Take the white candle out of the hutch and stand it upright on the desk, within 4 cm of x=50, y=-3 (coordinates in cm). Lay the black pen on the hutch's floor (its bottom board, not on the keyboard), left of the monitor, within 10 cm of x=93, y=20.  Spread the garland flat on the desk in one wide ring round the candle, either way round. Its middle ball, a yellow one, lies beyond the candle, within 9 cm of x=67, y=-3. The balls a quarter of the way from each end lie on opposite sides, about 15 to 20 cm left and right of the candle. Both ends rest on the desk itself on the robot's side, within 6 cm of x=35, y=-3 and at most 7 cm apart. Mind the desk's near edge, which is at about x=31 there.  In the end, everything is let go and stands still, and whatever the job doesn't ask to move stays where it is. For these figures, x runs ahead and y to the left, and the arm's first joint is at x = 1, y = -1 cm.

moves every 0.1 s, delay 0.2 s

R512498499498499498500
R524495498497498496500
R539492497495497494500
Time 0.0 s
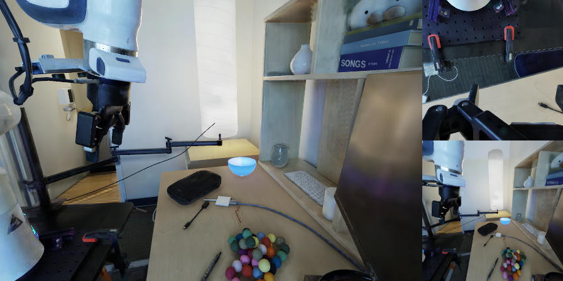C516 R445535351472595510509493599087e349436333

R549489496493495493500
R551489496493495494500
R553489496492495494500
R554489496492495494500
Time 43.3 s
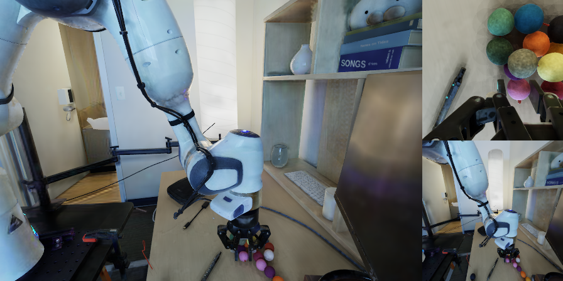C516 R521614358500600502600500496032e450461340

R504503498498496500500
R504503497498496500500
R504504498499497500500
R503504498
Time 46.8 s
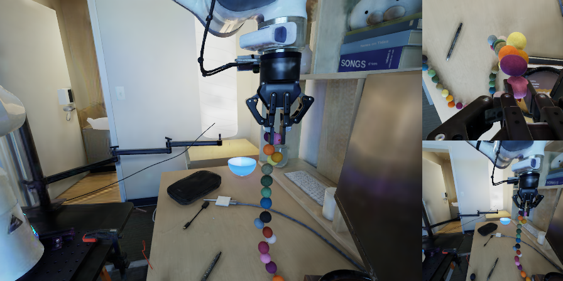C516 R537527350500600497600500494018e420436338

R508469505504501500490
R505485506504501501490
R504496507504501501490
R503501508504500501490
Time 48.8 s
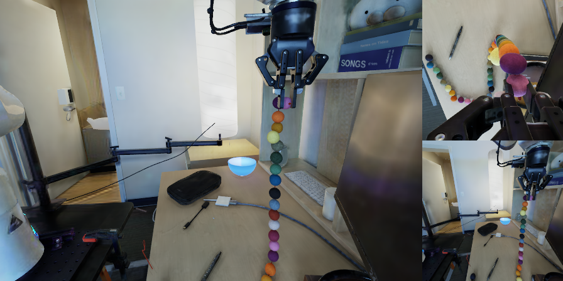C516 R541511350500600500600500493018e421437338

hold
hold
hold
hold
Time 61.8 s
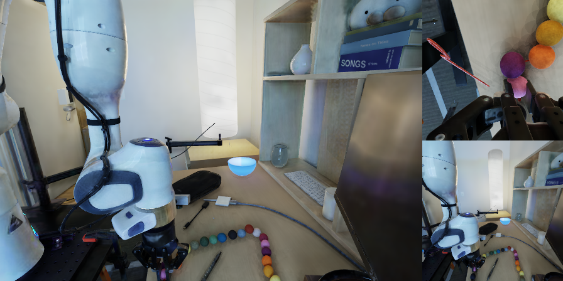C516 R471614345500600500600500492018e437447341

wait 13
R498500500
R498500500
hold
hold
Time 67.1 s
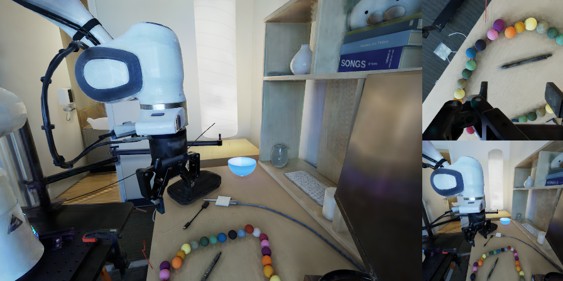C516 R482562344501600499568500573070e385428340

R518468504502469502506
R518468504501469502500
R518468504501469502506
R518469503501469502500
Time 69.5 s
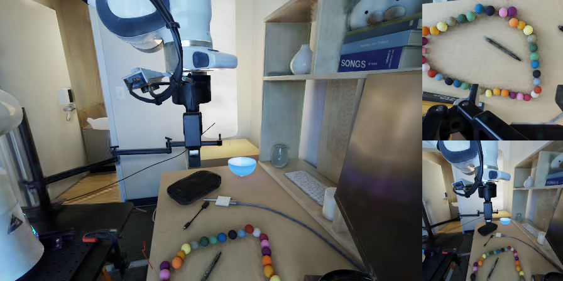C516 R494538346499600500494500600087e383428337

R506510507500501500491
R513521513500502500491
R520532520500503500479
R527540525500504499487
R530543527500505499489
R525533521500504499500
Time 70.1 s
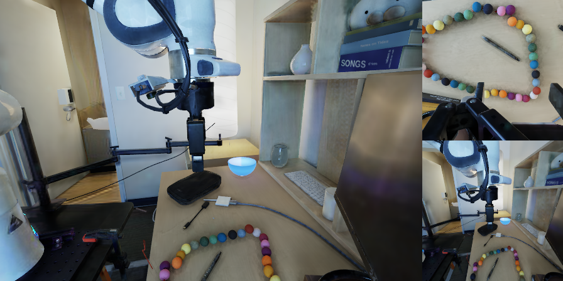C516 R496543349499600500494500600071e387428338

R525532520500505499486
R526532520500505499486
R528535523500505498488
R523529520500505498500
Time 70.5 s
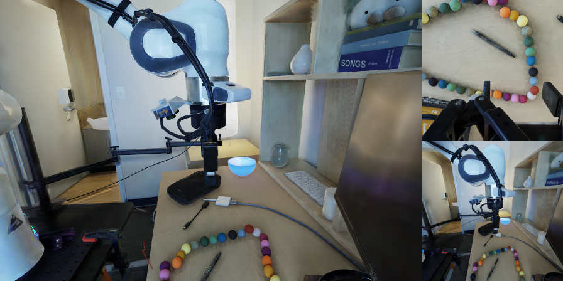C516 R502553354498600500496500600057e399429339

R524531521500505498485
R526533522500505498486
R528536524500505498489
R523529520501505499500
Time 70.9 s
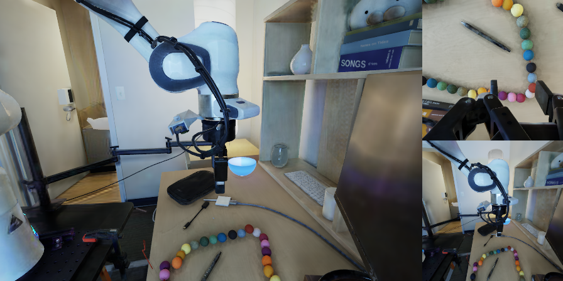C516 R507561359498600500498500600043e410432341

R524531522501505499487
R526533522501506498487
R528536525500506498487
R522530521500505498500
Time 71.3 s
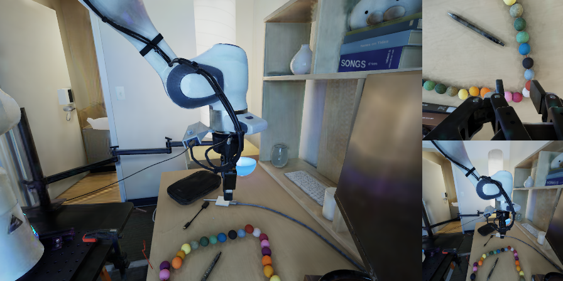C516 R513570364497600500500500600031e420436342

R523532523501505498486
R525533523501505498486
R528536524501506498488
R524529520501505498500
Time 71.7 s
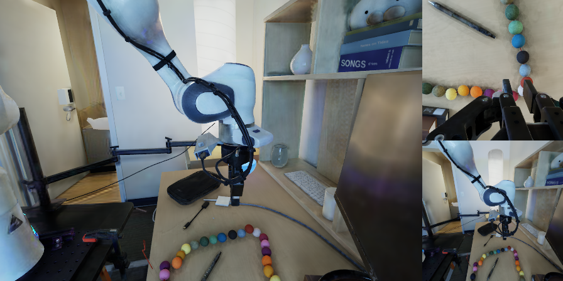C516 R518579370497600500502500600015e429442345

R524533519500505498492
R524536518500505498493
R523535518500505497495
R521538516501504497500
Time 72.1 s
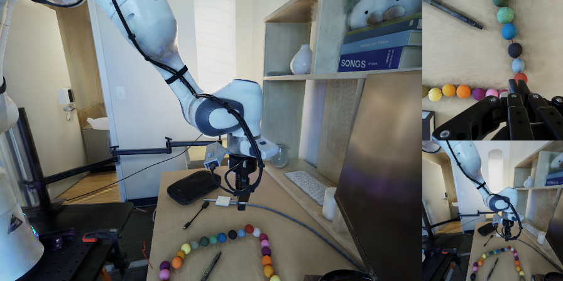C516 R523588375497600500504500600003e437448347

R518537514501504498500
R515534511501503498500
R514527508500503498499
R512522507500503497499
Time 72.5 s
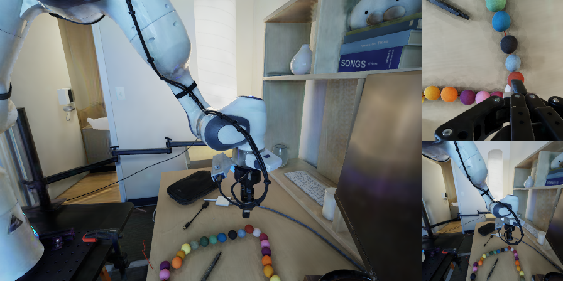C516 R527598379497600500505500600000e444455350

R510517507500504497499
R508514506501504497499
R507512506501503497499
R506511505501503497499
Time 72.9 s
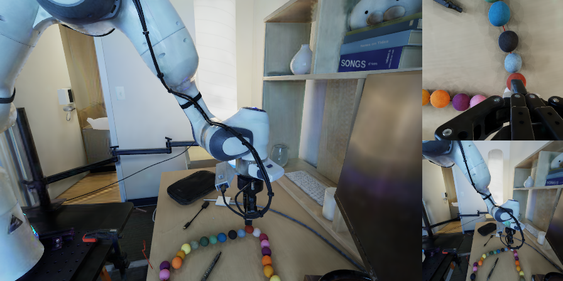C516 R529605380497600500505501600000e448461351

R505511504501503498499
R504511504501503498499
R504511504501503498499
R505508504501503497499
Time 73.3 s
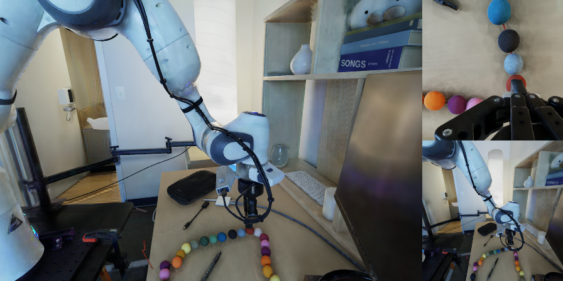C516 R530608380497600500506500600000e450463352

R505505503501503497499
R505503503501503497499
R504502503500503497499
R504502504500503497499
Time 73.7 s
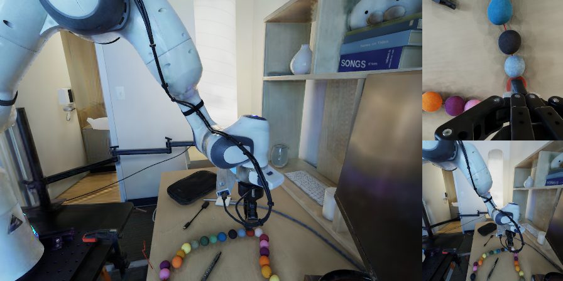C516 R530610380497600500506500600000e451464352

R503502504501503498499
R502502504501503498499
R501501502
hold
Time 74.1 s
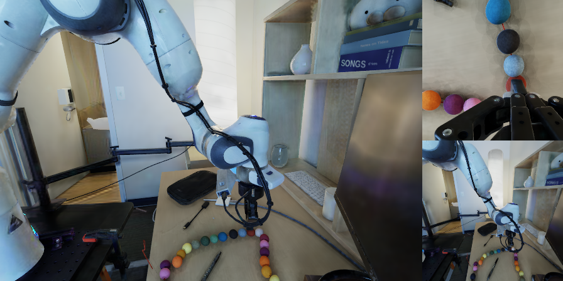C516 R531610381498600500507500600000e451464352

hold
hold
hold
hold
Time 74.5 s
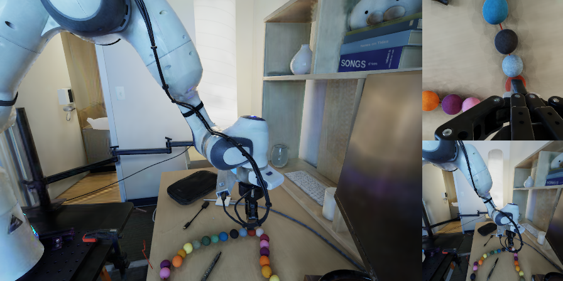C516 R531610381500600501509500600000e451464353

R498500500
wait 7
R501485500
R502472501
R513458506499501495514
R521448511497503490508
R528452516495505485517
R533462519494506480509
R523477515495505485509
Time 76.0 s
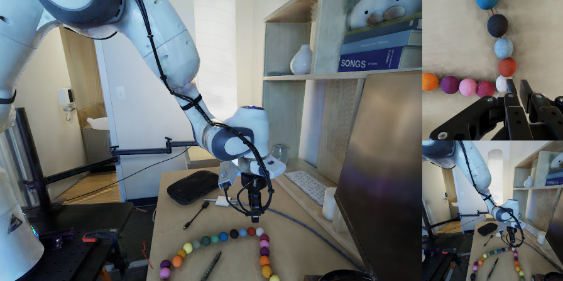C516 R536601383506600500510499599011e448461354

R524485514495505484512
R530486513495506482512
R526489508496505485512
R530490512496505483515
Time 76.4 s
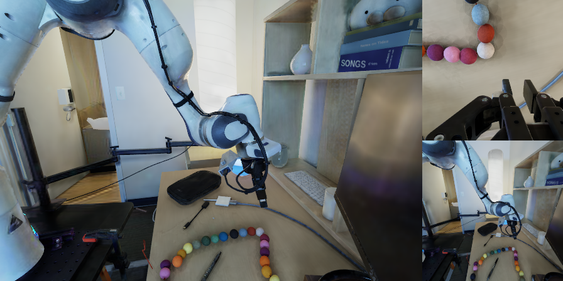C516 R544593390524597495515502599025e444459362

R537489515495506481512
R533492511496505484509
R538491517495505483512
R543489520495505480512
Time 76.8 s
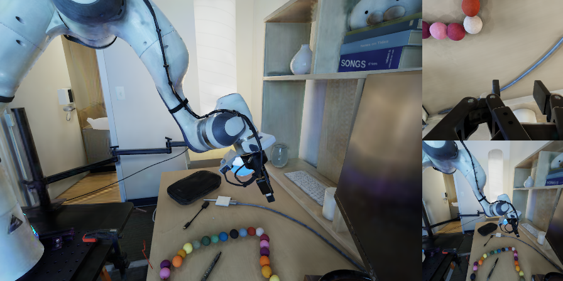C516 R551590393539591490521502598044e440461371

R538490515495504483510
R542490518494504482513
R546490520494505480512
R542491516495504483512
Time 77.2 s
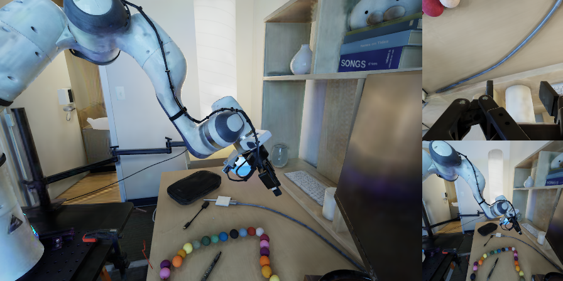C516 R558587398553584484527501596056e437467383

R547495515495503483513
R551499513495502483507
R546499508496502486506
R544505505497501489500
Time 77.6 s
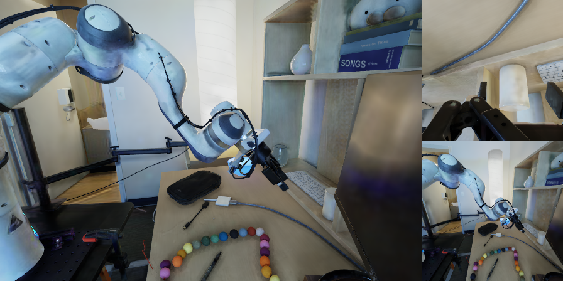C516 R567584402564574478532500595073e434476393

R540508503498500493500
R537508502499500495500
R534506501499500496500
R530505500499500497500
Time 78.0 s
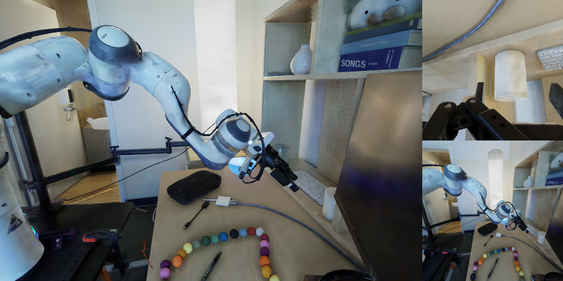C516 R576586402570567475533500594076e436487396

R525505501
R521505502
R519506502
R517506502
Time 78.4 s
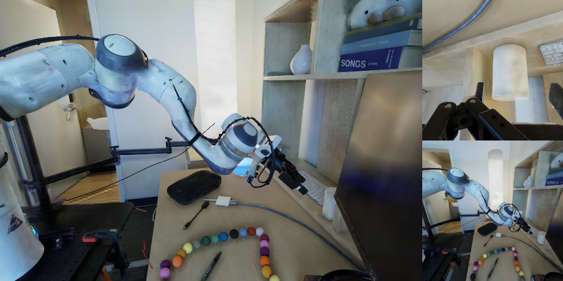C516 R582587401572565475533500595076e440492394

R517506501
R516505501
R513504501
R511503502
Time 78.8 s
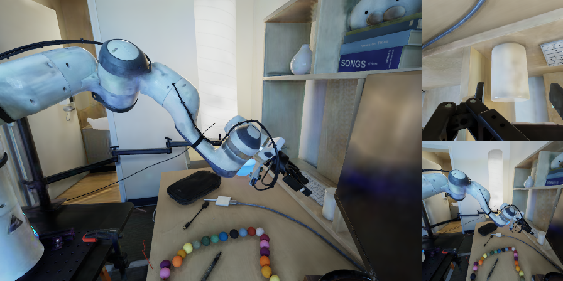C516 R585589400572565476532500595076e442494393

R508502502
R507501503
R507501503
R507501502
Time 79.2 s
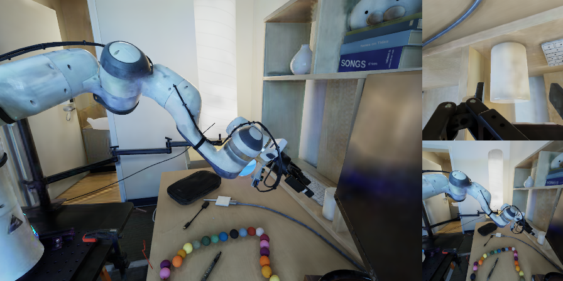C516 R587589400573564476532499595076e443496392

R506501502
R504501501
R503501500
hold
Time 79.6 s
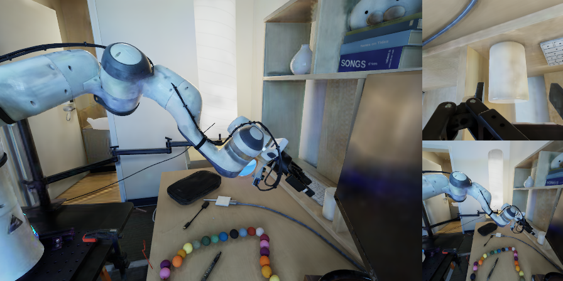C516 R588589401572565475534499594076e444497392

hold
hold
hold
hold
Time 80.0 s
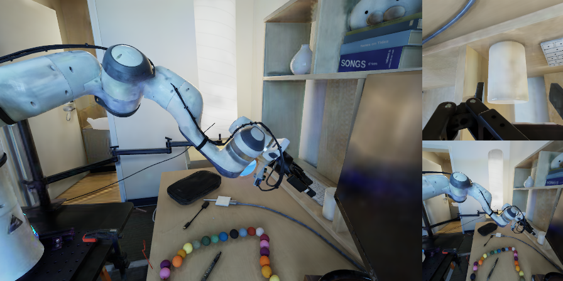C516 R589590400572565475533500594076e445498391

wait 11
R506502496501499500500
R514505492501497500500
R521508489501496500500
R528510489501494500500
R530510492501494499500
R529510495501494498500
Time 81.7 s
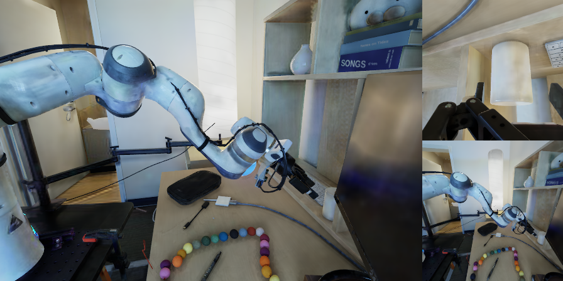C516 R590591398571566475533501595076e446498389

R526509499501494498500
R524509502501495498500
R522508503501496498500
R522508502501497498500
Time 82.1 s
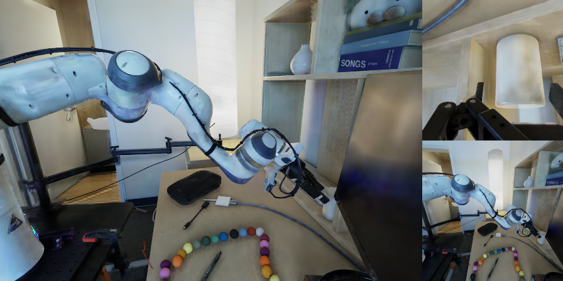C516 R596592395571566477530501595076e451502384

R517507502
R516507501
R515507501
R514507501
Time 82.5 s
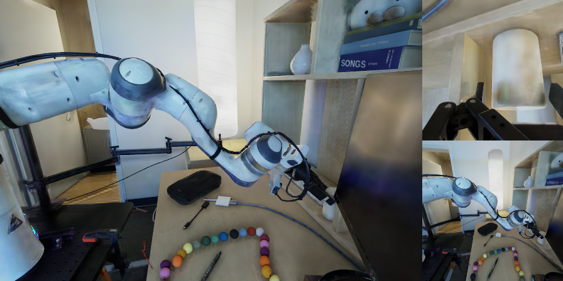C516 R601593394572566479528500596076e454506380

R515507500
R515507499
R515507499
R512507500
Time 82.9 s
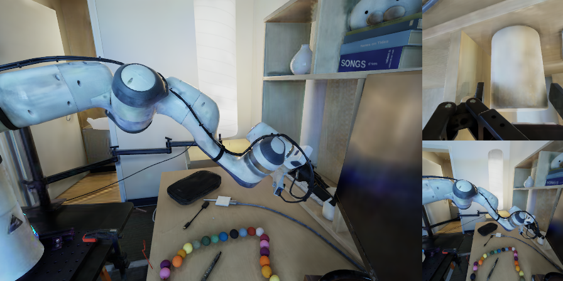C516 R603594394572566479528500596076e456509377

R509506501
R506506502
R505505502
R504504502
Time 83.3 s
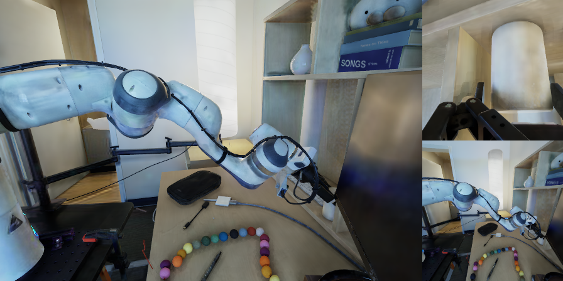C516 R605595393573565479528500596076e457512375

R504504501
R504504501
R503503500
R502502500
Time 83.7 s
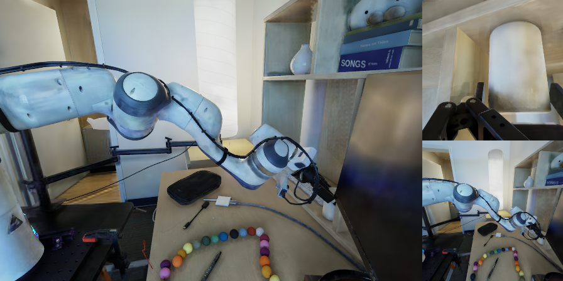C516 R606595394573565479528500596076e457513374

hold
hold
hold
hold
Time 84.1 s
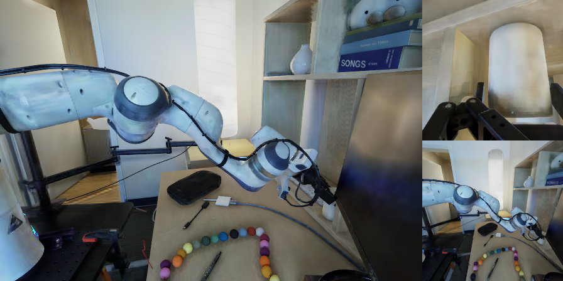C516 R607596394573565480527499596076e458515373

hold
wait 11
R499500500500500500460
R499500500500500500460
R499500500500500500460
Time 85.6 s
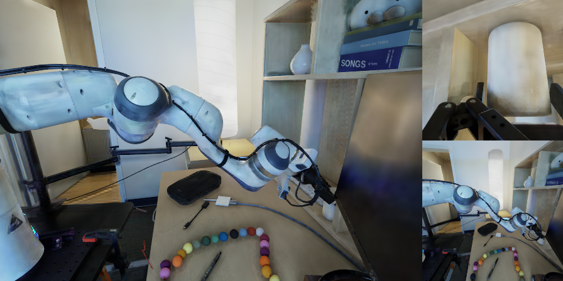C516 R607596394573565480527499596075e458515373

R499500500500500500460
R499500500500500500460
R499500500500500500460
hold
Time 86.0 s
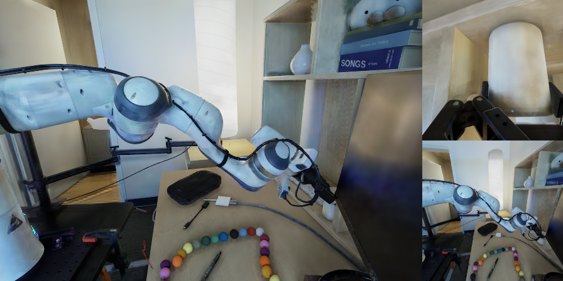C516 R607596394573565480527499596066e458515373

hold
hold
hold
hold
hold
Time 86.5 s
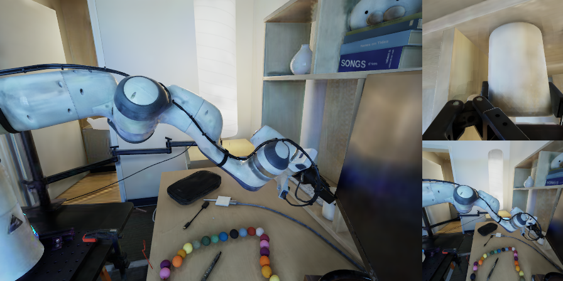C516 R607596394573565480527500596066e458515374

R499494500
R498488500
R497483500
R496477501
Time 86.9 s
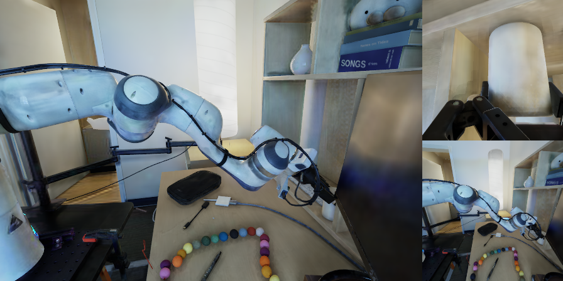C516 R606596394573565479527500596066e457514374

R490473504
R483471506
R475472507
R468473508
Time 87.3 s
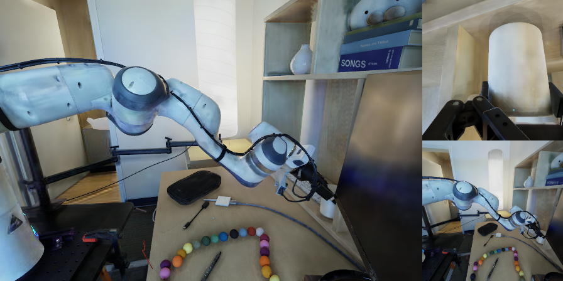C516 R604593395573565479527500596066e456509377

R462475505501504499490
R458476501501506499490
R454478494501510499490
R452480489502514499490
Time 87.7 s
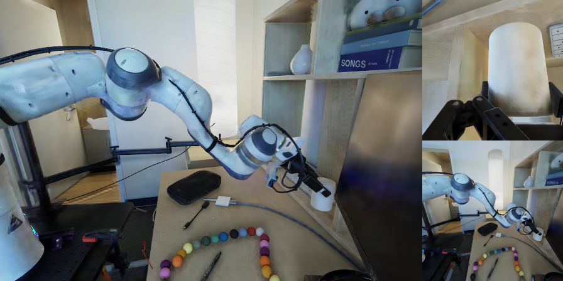C516 R596587397573565478528501596066e449499386

R452481486502516499490
R452482483502518499490
R452482482502520499490
R454482482502520499490
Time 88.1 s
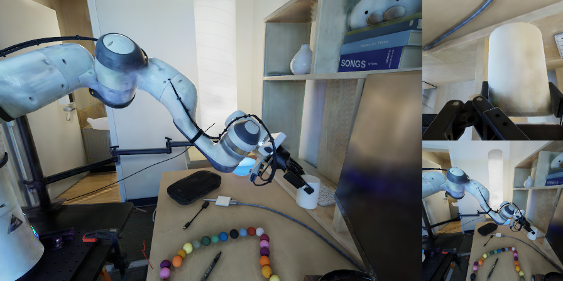C516 R582584395570565469539502592066e439490395

R456483481502520499490
R458484479502521499490
R462485479502520498490
R464486478502520498490
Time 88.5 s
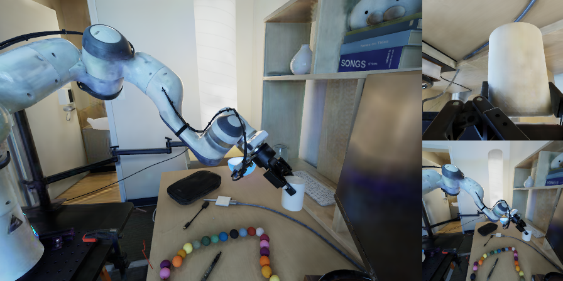C516 R567582388562565456556502583066e428484401

R466486476502520498490
R469487477502519497490
R471487475502519497490
R472488474502519497490
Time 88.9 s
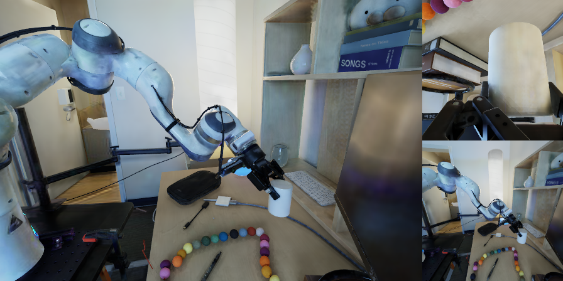C516 R554581380552565445571503570066e421480404

R474489474502519497490
R475489473502519497490
R476490472502520497490
R477490472502519497490
